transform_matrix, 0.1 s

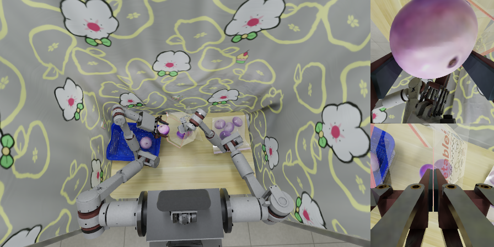R 436 -9 286, 32 10 -94, 34 -94 2, 1. L 410 87 316, -9 -64 -76, 100 -7 -6, 68. Camera 63 -7 1347, 35 -1 -94, -3 -100 0
right matrix: 0.884 0.339 0.323 0.436 0.324 -0.941 0.101 -0.009 0.338 0.015 -0.941 0.286; gripper: 0.001
left matrix: 0.011 0.996 -0.090 0.410 0.764 -0.067 -0.642 0.087 -0.645 -0.061 -0.762 0.316; gripper: 0.068

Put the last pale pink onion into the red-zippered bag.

right matrix: 0.881 0.335 0.333 0.438 0.317 -0.942 0.108 -0.008 0.350 0.010 -0.937 0.288; gripper: 0.000
left matrix: -0.111 0.988 -0.111 0.397 0.854 0.037 -0.519 0.059 -0.508 -0.153 -0.847 0.303; gripper: 0.047
